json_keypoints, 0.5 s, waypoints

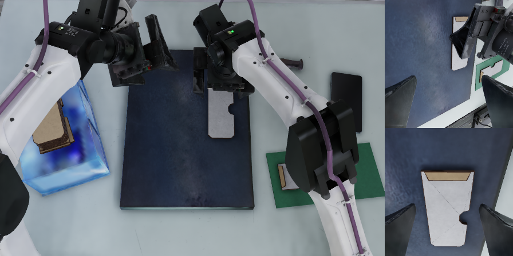R 442 -58 51, 29 0 -96, 1 -100 0, 83. L 421 85 176, 41 -50 -76, 3 -82 56, 84. Camera -4 2 880, 39 1 -92, 2 -100 0
{"right": {"points": [407.8, -58.2, 165.6, 442.0, -6.4, 50.8, 442.6, -109.1, 50.6]}, "left": {"points": [371.8, 145.3, 267.3, 423.0, 42.0, 205.6, 419.5, 128.1, 146.7]}}

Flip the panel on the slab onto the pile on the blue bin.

{"right": {"points": [408.0, -55.9, 153.1, 441.0, -5.7, 37.0, 440.2, -109.5, 38.3]}, "left": {"points": [371.8, 145.3, 267.3, 423.0, 41.9, 205.5, 419.4, 128.1, 146.6]}}
